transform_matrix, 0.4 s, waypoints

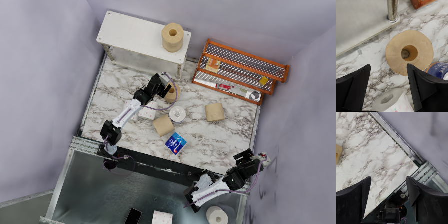R 160 -456 300, 50 -48 -72, -69 -72 0, 67. L 482 84 167, 67 -36 -65, -48 -88 0, 68. Camera 98 -43 1522, 17 4 -98, 25 -97 0
right matrix: 0.524 -0.690 0.499 0.160 -0.499 -0.724 -0.477 -0.456 0.690 0.001 -0.724 0.300; gripper: 0.067
left matrix: 0.570 -0.477 0.669 0.482 -0.310 -0.879 -0.362 0.084 0.761 -0.001 -0.649 0.167; gripper: 0.068

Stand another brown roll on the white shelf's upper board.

right matrix: 0.525 -0.691 0.496 0.161 -0.496 -0.722 -0.482 -0.456 0.692 0.007 -0.722 0.301; gripper: 0.068
left matrix: 0.581 -0.496 0.645 0.481 -0.328 -0.868 -0.372 0.080 0.745 0.004 -0.667 0.148; gripper: 0.069
